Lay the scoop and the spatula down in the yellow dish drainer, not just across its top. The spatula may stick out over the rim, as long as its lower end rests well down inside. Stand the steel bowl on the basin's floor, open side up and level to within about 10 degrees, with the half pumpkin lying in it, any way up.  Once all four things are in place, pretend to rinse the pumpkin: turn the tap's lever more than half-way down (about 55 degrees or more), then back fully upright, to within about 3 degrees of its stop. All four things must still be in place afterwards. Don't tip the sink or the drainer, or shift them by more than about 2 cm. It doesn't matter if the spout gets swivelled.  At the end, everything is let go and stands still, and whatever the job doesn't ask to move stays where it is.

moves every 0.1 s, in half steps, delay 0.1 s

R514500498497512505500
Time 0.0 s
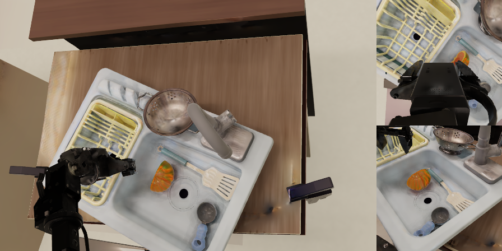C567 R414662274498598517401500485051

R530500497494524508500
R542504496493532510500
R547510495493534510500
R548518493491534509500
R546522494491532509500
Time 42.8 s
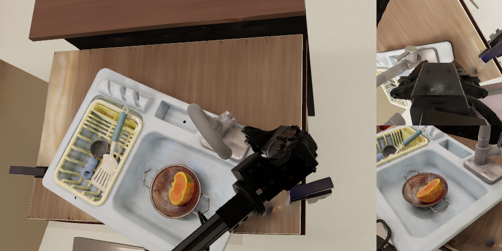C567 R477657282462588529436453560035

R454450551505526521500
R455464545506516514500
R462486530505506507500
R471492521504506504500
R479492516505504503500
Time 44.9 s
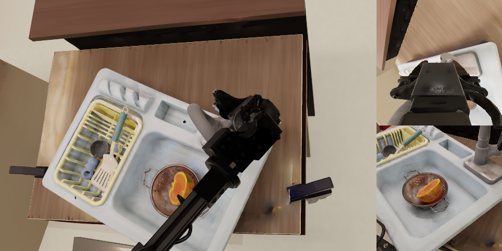C567 R464656294455582537452444567035

R522510471503502504500
R525508472508504506500
R522512473512502508488
R522516473513502509488
R516512481509502504493
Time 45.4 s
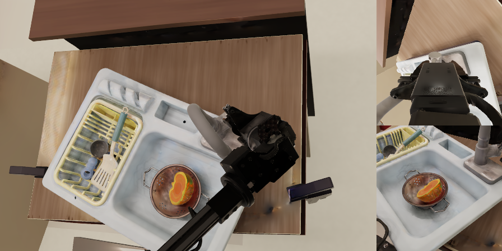C567 R468659288451576543455436562025

R513512488508504506500
R508514493510502507500
R509516491508502506500
R505518494508502506500
R504520496507502508500
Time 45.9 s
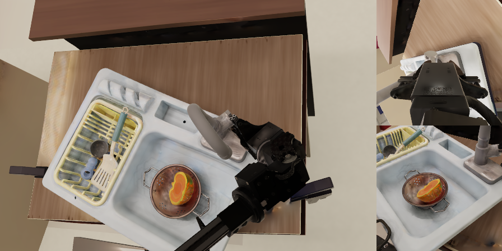C567 R469661287448569550459428556024

R504520497505500507500
R505520498506500505500
R504514496
R504510496
R504506496
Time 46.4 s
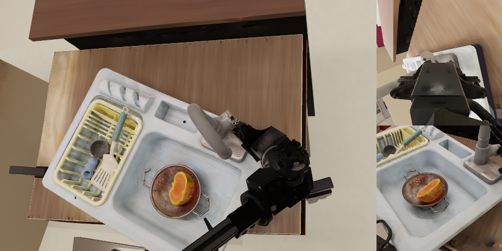C567 R469663287445565552461425553024

R506504496
R504504497
R504504497
R504504497
R503502499
hold
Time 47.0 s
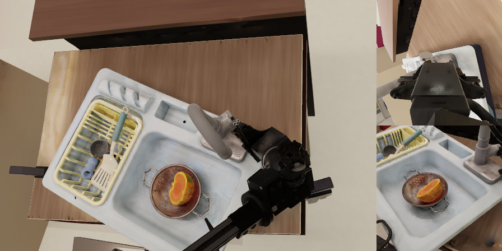C567 R469664287445565552462425553024

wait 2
R492484516495500497500
R482466531490500493500
R483458529486500488500
R482462522483496485500
R481460524484496483500
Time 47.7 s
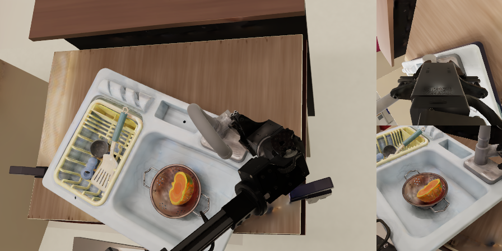C567 R468661289449573545462433564024

R479460528485494481500
R475468528486494484500
R478474527490496488500
R480480521491496491500
R483484516495496493500
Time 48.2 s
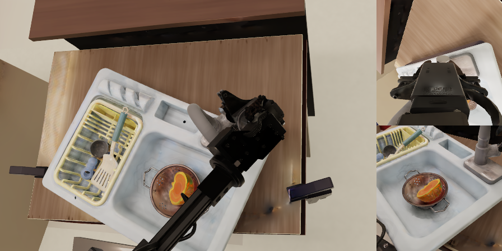C567 R465657295458584535455447572024

R483486516498496495500
R483486516
R482488518
R485488517
R487488513
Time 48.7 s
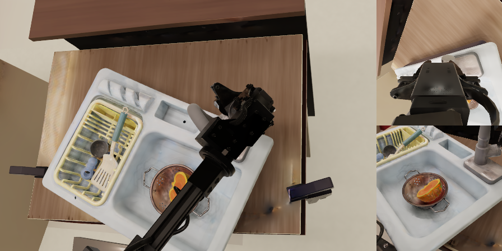C567 R464656296460586532452451573024

R487490512
R488490510
R487490509
R487488509
R487490509
R489490508
R490492506
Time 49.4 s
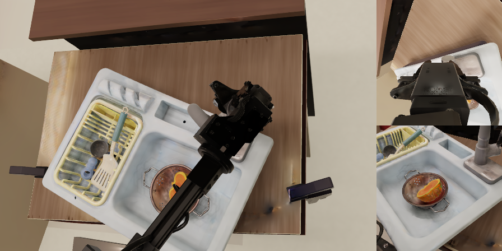C567 R464655297461586532451451572024

R494496504
R496498503
hold
hold
hold
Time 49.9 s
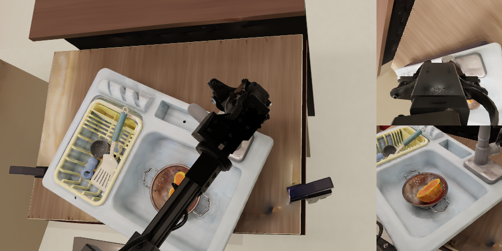C567 R463655297460586532451451572024

hold
hold
R509474491
R521450481
R532466476501502498527
R542488474502504496527
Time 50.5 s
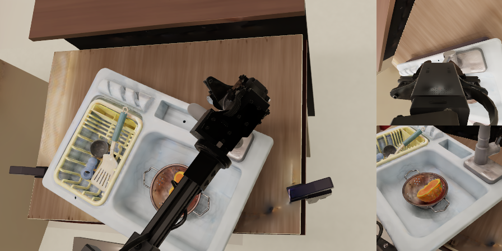C567 R462650297458586531450450571035

R543504472499504497516
R542508474
R536510478
R531510478
R529508479
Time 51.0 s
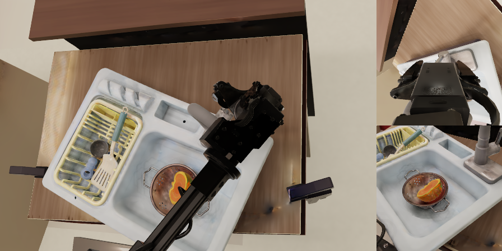C567 R468649294459585532450450571050

R529508479
R529510479
R528510480
R522508482
R519506485
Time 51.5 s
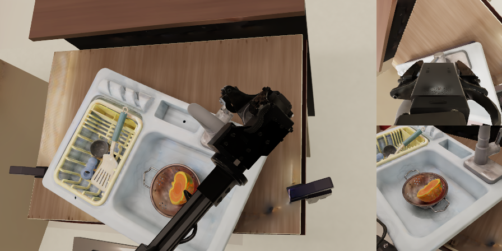C567 R470649292460585533450449571050

R518506487
R516506486
R516506486
R518506487
R512504490
R505504494
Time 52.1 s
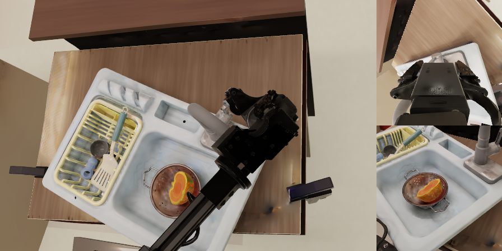C567 R472649291460585534451449571050

R504504497
hold
hold
hold
hold
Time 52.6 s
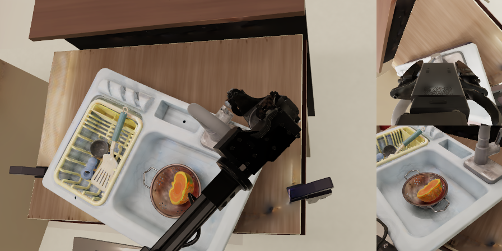C567 R472649291460585534451449571050

hold
hold
hold
hold
hold
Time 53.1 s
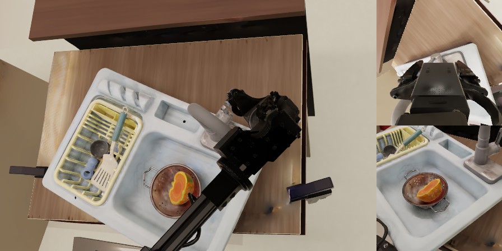C567 R472649291460585534451449571050

hold
hold
hold
hold
hold
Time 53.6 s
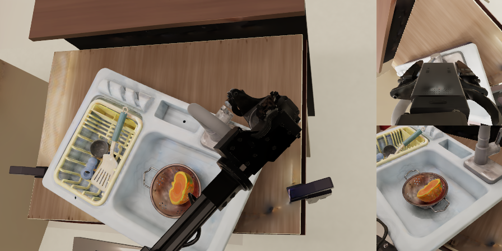C567 R472649291460585534451449571050

done
